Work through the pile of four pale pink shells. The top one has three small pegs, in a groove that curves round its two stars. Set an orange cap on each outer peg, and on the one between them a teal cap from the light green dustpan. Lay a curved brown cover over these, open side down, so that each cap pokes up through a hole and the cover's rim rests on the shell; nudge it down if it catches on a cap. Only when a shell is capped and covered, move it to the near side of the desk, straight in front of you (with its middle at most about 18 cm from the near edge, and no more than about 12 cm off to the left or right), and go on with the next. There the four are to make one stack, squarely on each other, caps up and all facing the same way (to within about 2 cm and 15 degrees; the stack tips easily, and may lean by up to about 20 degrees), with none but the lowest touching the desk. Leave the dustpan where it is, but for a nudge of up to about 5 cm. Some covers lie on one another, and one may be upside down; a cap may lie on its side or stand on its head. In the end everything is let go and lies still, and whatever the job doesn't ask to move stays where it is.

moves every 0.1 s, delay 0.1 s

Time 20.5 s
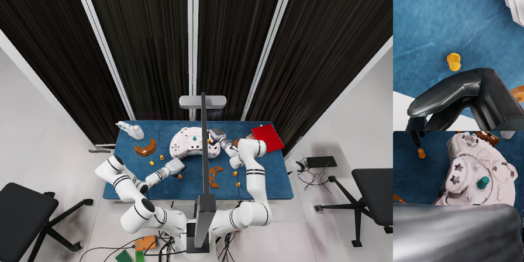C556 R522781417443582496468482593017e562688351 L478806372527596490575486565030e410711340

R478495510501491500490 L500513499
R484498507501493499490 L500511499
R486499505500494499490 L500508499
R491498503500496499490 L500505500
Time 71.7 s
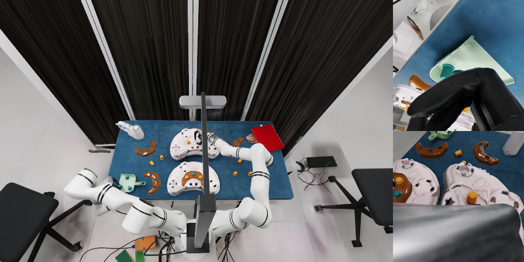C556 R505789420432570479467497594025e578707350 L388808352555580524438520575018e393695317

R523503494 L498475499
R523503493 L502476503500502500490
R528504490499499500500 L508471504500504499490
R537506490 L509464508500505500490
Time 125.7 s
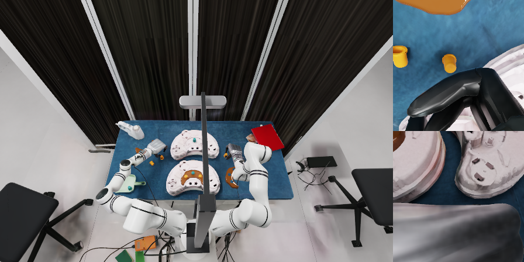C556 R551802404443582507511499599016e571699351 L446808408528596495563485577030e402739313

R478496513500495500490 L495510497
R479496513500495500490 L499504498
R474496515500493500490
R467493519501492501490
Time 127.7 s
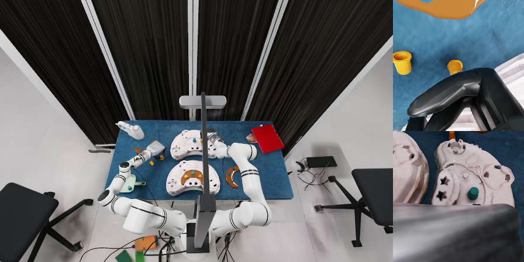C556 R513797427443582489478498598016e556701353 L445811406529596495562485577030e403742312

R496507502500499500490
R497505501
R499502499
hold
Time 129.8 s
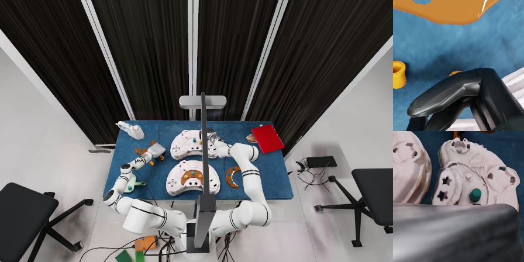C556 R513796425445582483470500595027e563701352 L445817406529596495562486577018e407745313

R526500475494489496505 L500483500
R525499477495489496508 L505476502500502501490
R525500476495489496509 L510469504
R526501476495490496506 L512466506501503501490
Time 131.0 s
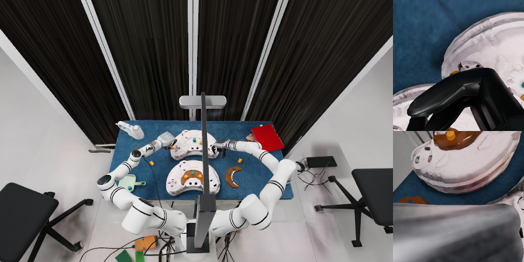C556 R540799398474583450433521571047e602718333 L464796415528596493567486573018e403729325

R516507484501494503511 L523497509500502500490
R521511482504491504511 L528498512
R527515477503491505507 L535496514500503500490
R515508486501495504500 L522499508
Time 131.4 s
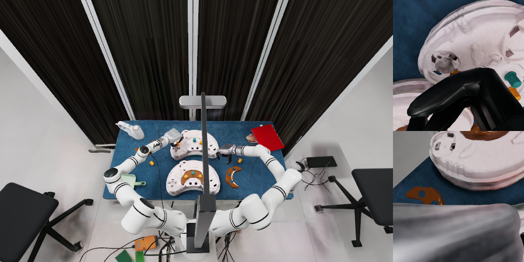C556 R550803389479585451422516561054e606725325 L477794420527596493570486570017e410727334

R513507487501496504511 L520500507
R515508487504493504511 L522501509499501500490
R518511484502495504507 L526500509
R513508488502496504500 L520501507500502499490
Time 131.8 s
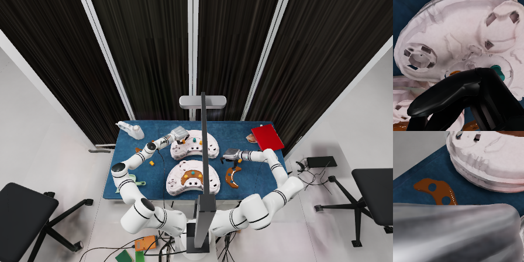C556 R556806384479585452417511555062e607731320 L484794424527596492571486569017e415727339

R510506491502496503500 L515501505
R506507494501498502505 L510503504
R503507496500499501505 L507505502
R503507497500499501500 L504507501
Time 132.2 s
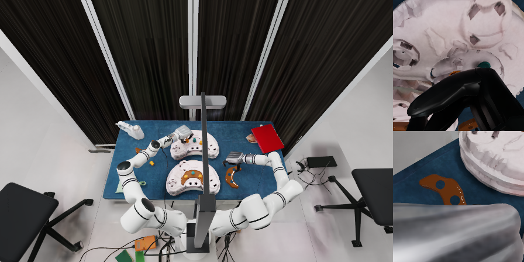C556 R559809381479586454414507551063e606734318 L489795426527596492572485568017e420728341

R503507498501498501500 L504506501
R501506498 L504505501
R501506498500499501500 L504505501500501500490
R501505499 L504505501
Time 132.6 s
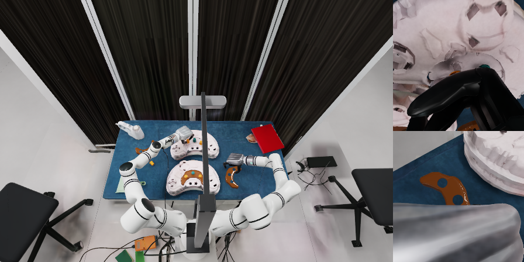C556 R561813380480586454413506549064e605735318 L490798426527596492572485568017e423731341

R500502500 L503503500
hold
hold
hold
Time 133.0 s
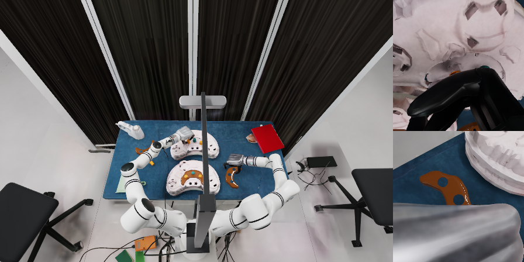C556 R561813380479586454413505549064e603736319 L491799426527596492572485568017e424732341

hold
R500505500501499501500 L501503499
R499511499501498501500 L500506499
R498512498 L499507499
R498511499499499501500 L499506500
R499509500 L500504500
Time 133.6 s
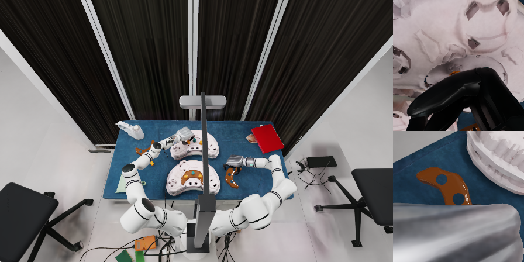C556 R561818380480587454412504547064e601738321 L491801426527596492572485567017e425734341

R499507499 L500502500
R499504500500500501491 L499501500500500500518
R499502500500501501491 L500500500500500500518
R499500500500501500466 L500500500500500500512
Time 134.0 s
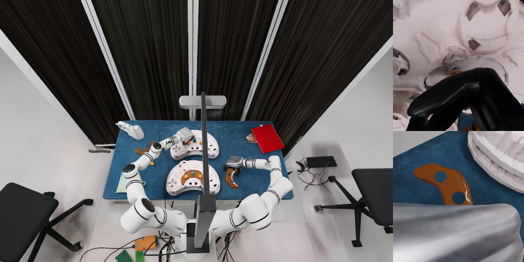C556 R561820379479586454412504547063e598739323 L491801426527596492572485567020e425734340

R500500500500500500469 L500500500500500500505
R502500500500500500485 L498489499498498499505
R501500500500500500485 L497477499497497498505
R500489500500501500485 L482479497496494497514
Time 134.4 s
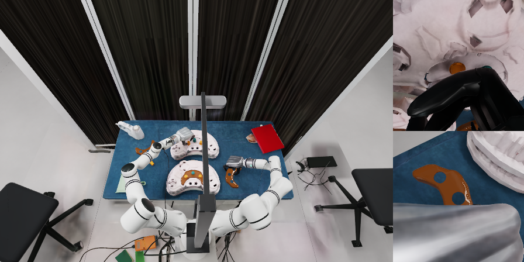C556 R561820380479586454412503547049e600738322 L491797426530595490570486570024e422731340

R500478500500503500490 L470487492492490495514
R503483501 L472496493494492496508
R499481504501505498490 L476499494496493497515
R492473506500509499490 L477501491493492495515
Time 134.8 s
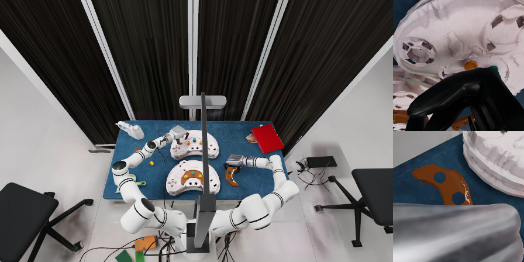C556 R559812380475585454415504552049e605736317 L481794423538591485560488579039e414724339

R490467509502509499490 L471501492493491495509
R497482505501506498490 L481501496496495497505
R489490510501508498490 L481504494495494497514
R479492515499513499490 L476505491492492494514
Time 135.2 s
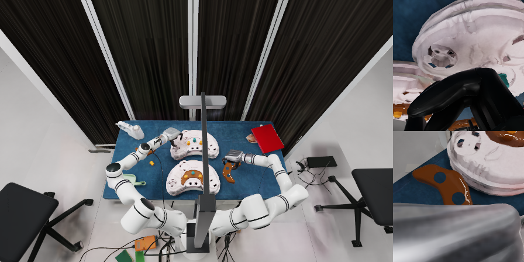C556 R555803383471586457421504562049e610732312 L473794421544588482553491585047e409722336

R476490517501511499490 L471506492493491495509
R477493518502511498490 L471508492493491495515
R474494519501513498490 L472510490492490494515
R476494517502510497490 L472511491492491495509
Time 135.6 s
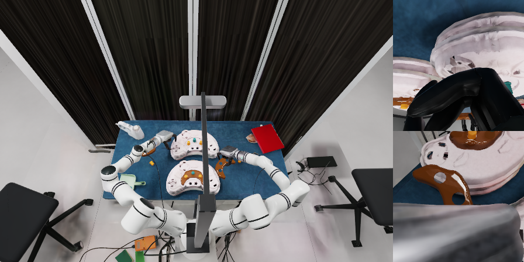C556 R544799389461584462436505576049e611724316 L463797417554582479541496591062e405722332

R478495516503508496490 L476519493493492495512
R490497512503505496490 L487514496496495497511
R490495517502509497490 L489519495496494497507
R484494519500512498490 L488521496495494495500
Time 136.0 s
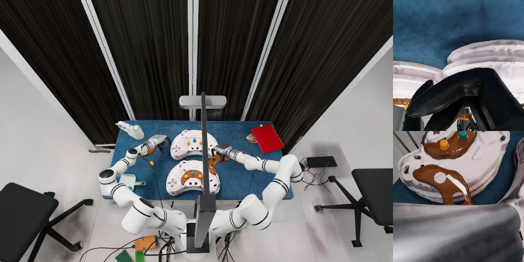C556 R535797395458585469448505585049e600702336 L455803415561576479531502595071e404726329

R475493521500513499490 L489525496495495496505
R475495524500514499490 L496522499497497498505
R477496521500512499490 L501518500
R479497524500512499490 L502509500
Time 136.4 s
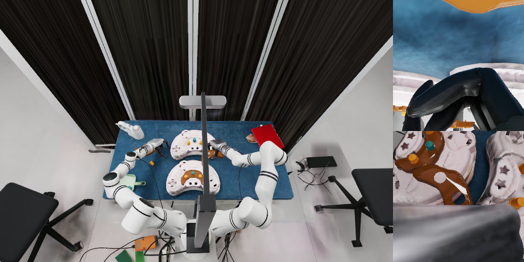C556 R527795403454585476463506593049e583694347 L451812414565573478526506596072e406731328

R480498530501514499490 L501502501
R480498526501512499490
R480498526500513499490
R479498529500514499490
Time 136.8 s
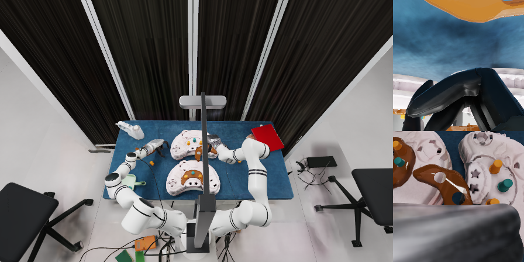C556 R519795413451586485482507598049e565693351 L452813414565573478526506596072e408733328

R479497526501512500490
R481499522500510500490
R485499520500510500490
R485498518500508501490
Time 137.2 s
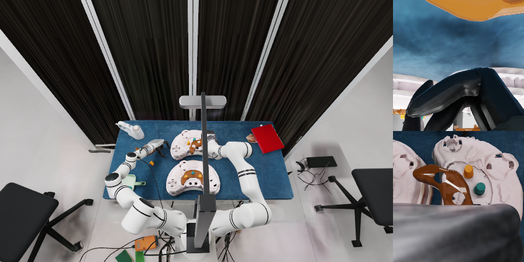C556 R513795423450586494500507600049e548694351 L452813414565573478526506596072e408733328

R488499514500506500490
R489498512500506500490
R491498508501504501490
R493500507501503501490
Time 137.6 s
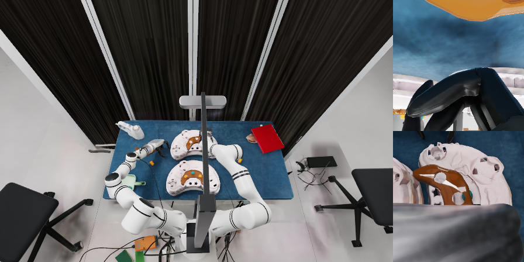C556 R508794428449586498510508599049e539698350 L452813414565573478526506596072e408733328

R496502507500502500490
R494501507500503501490
R493502506500503501490
R494502506501503500490
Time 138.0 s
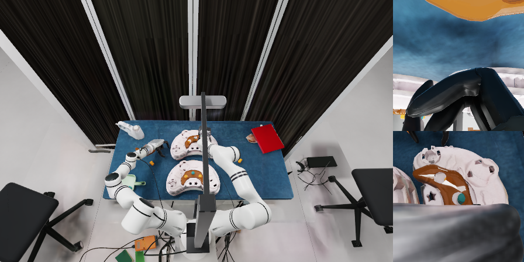C556 R507796430449586500513508599049e537701349 L452813414565573478526506596072e408733328

R495501506501503501490
R497500503
R498499502
R500499502
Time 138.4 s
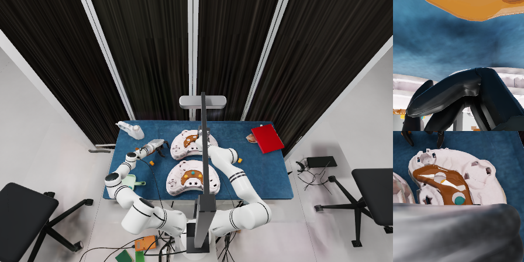C556 R506796432449586502516508598049e536704349 L452813414565573478526506596072e408733328

R499499501
R499498501
R499498501
R499499501
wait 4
R499503501
R499506501502500501490
R500509499
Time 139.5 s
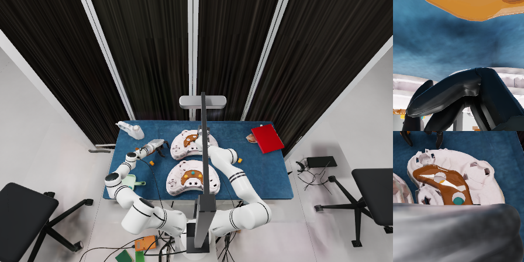C556 R505796433447585504516506598049e535705349 L452813414565573478526506596072e408733328

R503508498
R502507499
R501506501
R501507499501500500490
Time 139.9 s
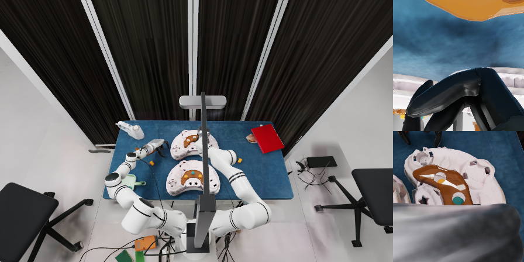C556 R506799432448585504516505599049e535707348 L452813414565573478526506596072e408733328

R501504499
R502503498
R502502499
R501502499
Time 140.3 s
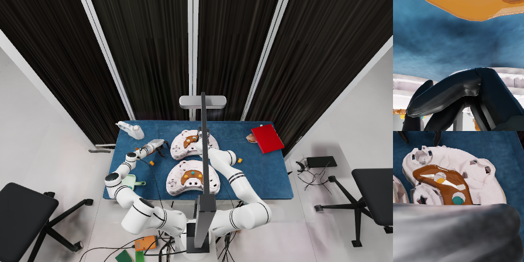C556 R505800432448585504516504599049e535708348 L452813414565573478526506596072e408733328

R501502499
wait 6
R501501499499501500490
R502503499
R501503499
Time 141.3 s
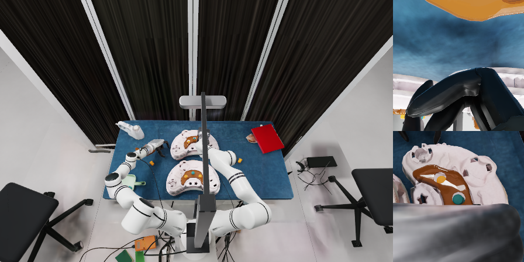C556 R506801432448585504517505598049e535708348 L452813414565573478526506596072e408733328

hold
hold
hold
R500501500500500500520
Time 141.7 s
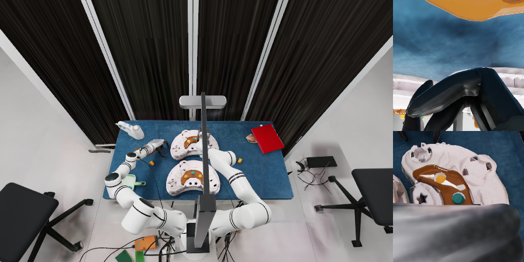C556 R506801432448585504517505598049e535709348 L452813414565573478526506596072e408733328

R500500500500500500520
R500499500500500500510
hold
R499495501
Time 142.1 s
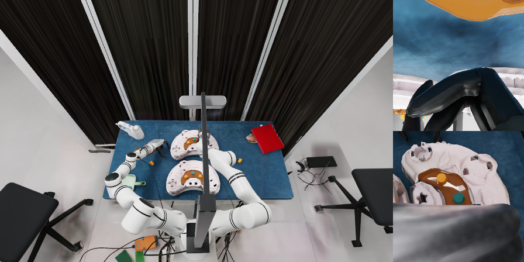C556 R507801432448585504517506598055e535708348 L452813414565573478526506596072e408733328

R499491500
R499488500500500500506
R500488501500500500506
R500492501
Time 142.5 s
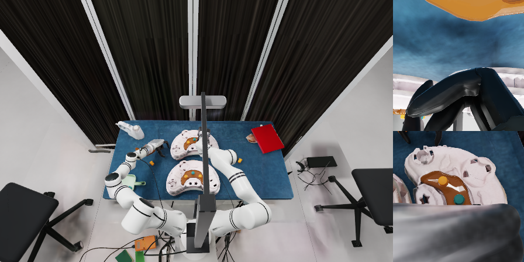C556 R506798432448585504517505598058e535706349 L452813414565573478526506596072e408733328

R500497500
hold
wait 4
R506494502500499501500
R513488504500497501500
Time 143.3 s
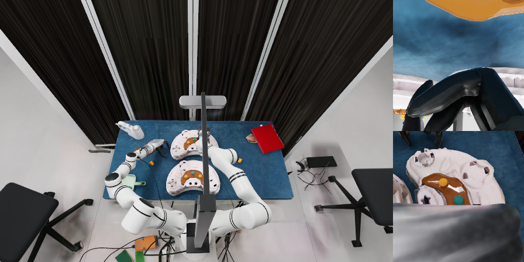C556 R506797432447585504517506598058e537704349 L452813414565573478526506596072e408733328

R526493509500495501506
R533502511500494501506
R538509510500494501500
R526506507500495501500
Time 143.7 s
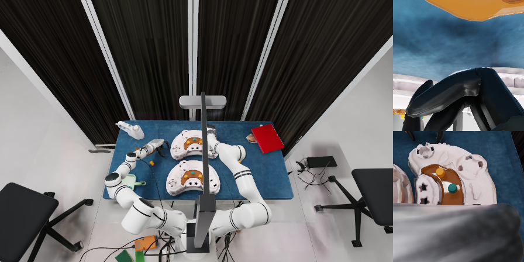C556 R518795436445583500509505599061e547701352 L452813414565573478526506596072e408733328

R526506506499495501505
R528506509499494502505
R538507513500495501500
R527505508500497501500
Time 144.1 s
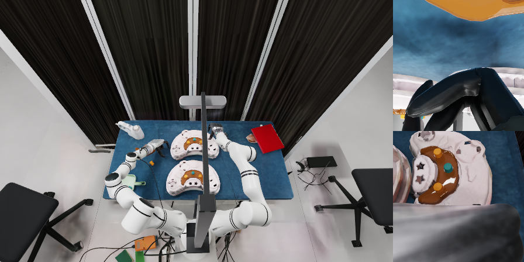C556 R529797439444583495500506600062e560705352 L452813414565573478526506596072e408733328

R526506505500496502506
R530507505500493503506
R540509506499494503505
R526508502499496502500
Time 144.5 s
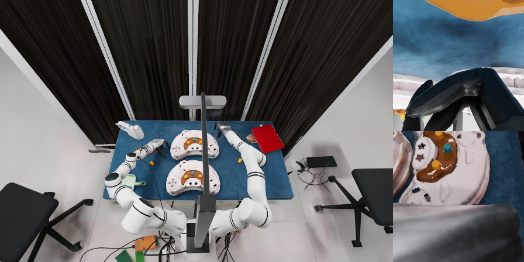C556 R539799442443581492493505600065e571712351 L452813414565573478526506596072e408733328

R516511486499495503507
R513514473499492504507
R518513470499493505505
R512506482499496504500
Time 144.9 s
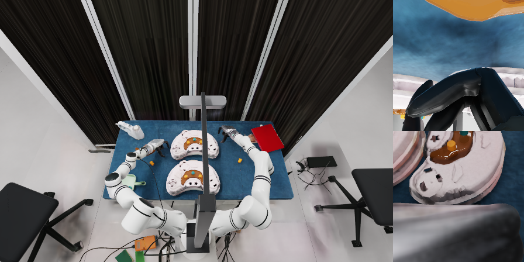C556 R548804434441579484481506598069e584721344 L452813414565573478526506596072e408733328

R506507480499497503506
R503508475500495502506
R506509474499496502505
R505506480500497502500
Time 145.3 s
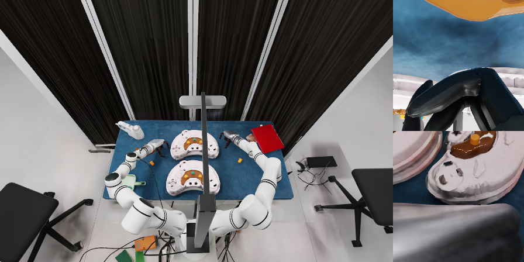C556 R550807426440577481476506597072e592724339 L452813414565573478526506596072e408733328

R503506483500497501500
R501504490
R500506494499498501500
R501508496
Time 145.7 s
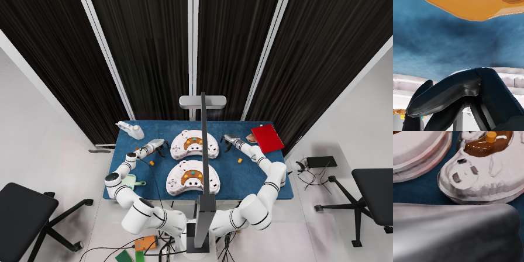C556 R550808421439577479473505596072e596726334 L452813414565573478526506596072e408733328

R501511495
R500509496500499500500
R500509496
R501509496499499501500
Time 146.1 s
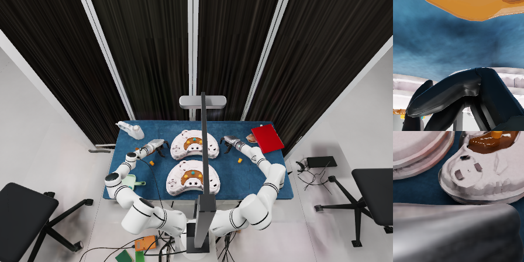C556 R551811420440577478471505596072e595729334 L452813414565573478526506596073e408733328

R501509496
R501505498
R499503498
R500502498
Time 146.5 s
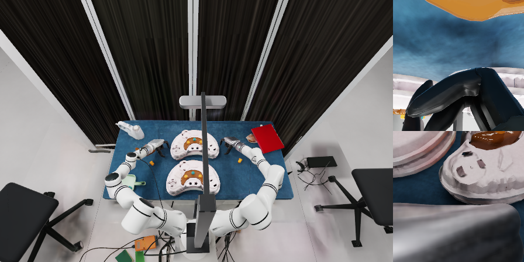C556 R551813419439576477470505595072e594731333 L452813414565573478526506596073e408733328

R500502498
R500502499
R501502499
hold
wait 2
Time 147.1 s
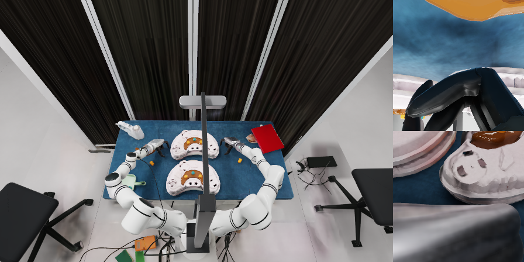C556 R551814419439576477470506595073e594732333 L452813414565573478526506596073e408733329

R495501499 L505501500
R490502499 L510502500
R488502498 L513502499
R489500498 L511501498
R487498497500498502500 L511499497500501498500
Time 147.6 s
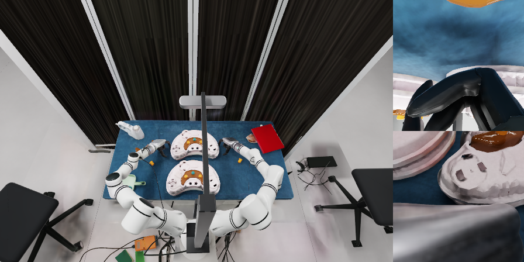C556 R548814419439576477471506596073e594732333 L455814414565573479525506597073e409733329

R483497495500496503500 L516497495499503496500
R478496492499495505500 L521496494499504495500
R472495490498494506500 L526494493499505495500
R473488489498495505500 L525487492499505495500
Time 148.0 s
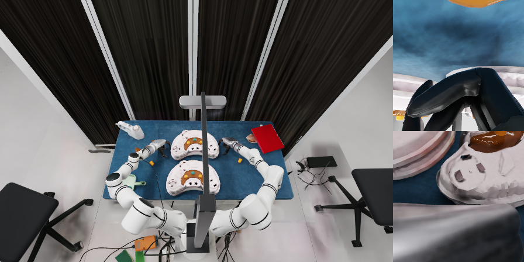C556 R548814419439576477470505595073e595731333 L455814414565573478525506597073e408732329

R474481489498495505500 L524480492499504495500
R475471489499494505500 L523470492499505496500
R475465488498493505500 L522464492499505496500
R476462484498493505500 L521461489499505496500
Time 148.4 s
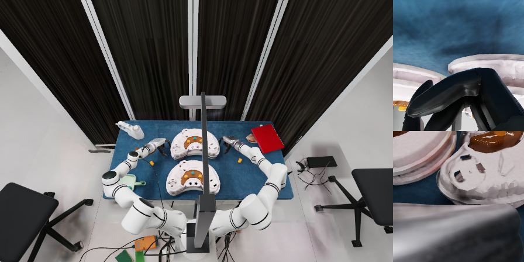C556 R548806418438575476470506595073e599724333 L455805413565572478525506597073e404725329

R476462481499493505500 L521462485499505496500
R476471468498494505500 L520471474499506497500
R477480458497494505500 L519479463499506496500
R477488463497494505500 L519487467498505495500
